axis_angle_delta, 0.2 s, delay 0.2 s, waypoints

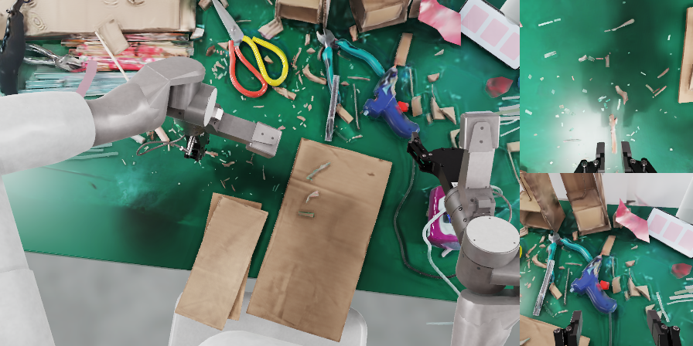R 462 -224 176, 79 14 -59, 17 -99 -1, 70. L 438 174 32, 0 0 -100, -99 14 0, 17. Camera 110 18 1125, 26 4 -97, 15 -99 0

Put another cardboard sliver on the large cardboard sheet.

left position: -0.3 -0.2 -1.8; rotation: 0.35 -0.40 -0.85 0.2; gripper: 1.9
